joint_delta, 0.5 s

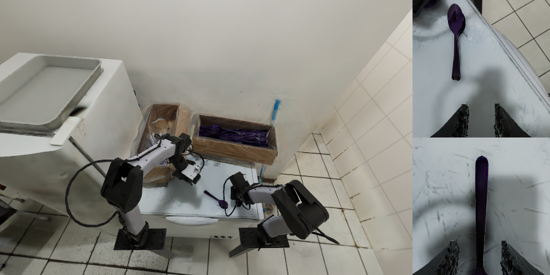R joints 29 84 19 -7 12 31, 218 -192 27, 38 -4 -92, -7 -100 2, 36. L joints -28 101 76 -71 33 101, 217 52 180, -34 -43 -84, -78 62 0, 23. Camera -116 12 940, 62 -3 -79, -1 -100 3

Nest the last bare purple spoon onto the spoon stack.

R488545496552495489501 L500500500500500500501
